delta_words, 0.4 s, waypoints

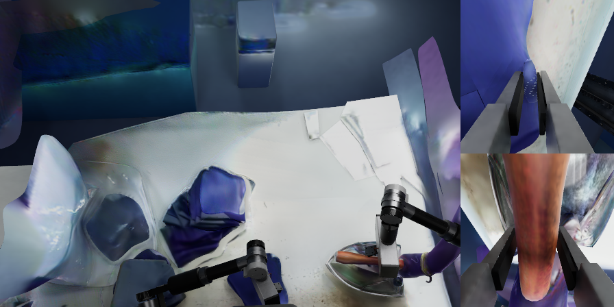R 456 1195 220, 23 95 -20, 13 17 98, 30. L 108 1305 103, 16 88 -44, 32 -47 -83, 9. Camera 1337, -1 90 44, 100 1 0

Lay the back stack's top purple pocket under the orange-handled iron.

R right 0 tipaway 0 close 30 L left 2 down 2 near 22 tipnear 1 cw 1 tipright 1 close 9
